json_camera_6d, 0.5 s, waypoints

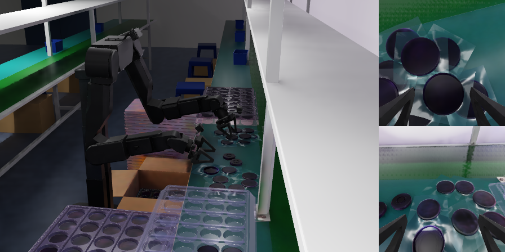R 91 116 1740, 93 37 2, -11 35 -93, 99. L 211 32 2111, 48 87 12, -37 32 -87, 76. Camera 799, 0 -94 -34
{"right": {"position": [0.091, 0.116, 1.740], "rotation": [0.352, -0.861, -0.367, -0.114, 0.350, -0.930], "gripper": 0.099}, "left": {"position": [0.211, 0.032, 2.111], "rotation": [0.798, -0.375, -0.472, -0.368, 0.318, -0.874], "gripper": 0.076}}

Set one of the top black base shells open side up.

{"right": {"position": [0.091, 0.116, 1.740], "rotation": [0.352, -0.861, -0.367, -0.114, 0.350, -0.930], "gripper": 0.099}, "left": {"position": [0.209, 0.048, 2.117], "rotation": [0.805, -0.364, -0.468, -0.365, 0.317, -0.875], "gripper": 0.077}}
